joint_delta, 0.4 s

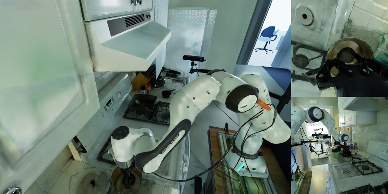R joints 29 36 -1 -98 0 133 9, 584 316 38, -3 0 -100, -34 94 1, 68. Camera 392 683 803, 23 -81 -54, -96 -27 0

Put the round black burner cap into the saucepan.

R500529501511502531503460
